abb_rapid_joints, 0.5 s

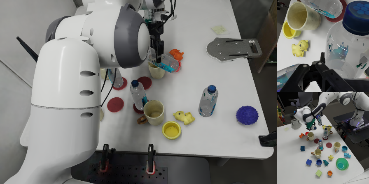R joints -7 55 -4 -65 0 91 58, 614 -119 203, -49 2 -87, 81 39 -44, 64. Camera 16 -196 856, 53 18 -83, 8 -98 -17
MoveAbsJ [-7.0,55.1,-4.0,-65.3,-0.3,90.8,58.0], vmax, fine, tool0;
g_MoveTo 63.9;

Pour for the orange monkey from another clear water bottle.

MoveAbsJ [-17.1,51.8,3.5,-75.3,17.7,90.5,51.5], vmax, fine, tool0;
g_MoveTo 24.3;
